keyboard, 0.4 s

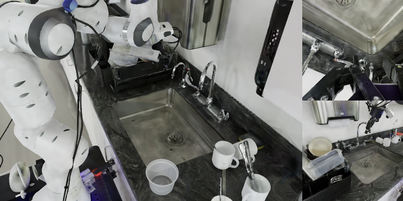R 48 550 1007, 26 93 28, -84 7 55, 41. Camera 809, 0 59 80, 100 -1 0

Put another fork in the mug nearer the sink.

> a147 r1 w93 i2 q13 j1
